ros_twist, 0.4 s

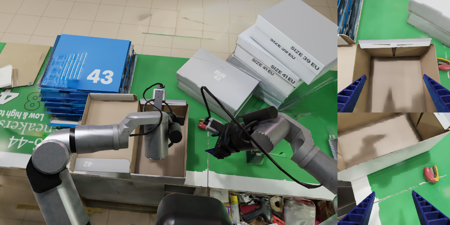R 413 -103 143, 20 54 -82, 95 -32 2, 65. L 494 87 171, 67 2 -74, 4 -100 0, 103. Camera 19 28 1030, 49 3 -87, 10 -100 2

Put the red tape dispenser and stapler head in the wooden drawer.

right_twist: {linear: {x: 0.046, y: -0.013, z: -0.010}, angular: {x: -0.08, y: 0.00, z: -0.12}}
right_gripper: {position: 0.066}
left_twist: {linear: {x: 0.000, y: 0.000, z: 0.000}, angular: {x: 0.00, y: 0.00, z: 0.00}}
left_gripper: {position: 0.103}
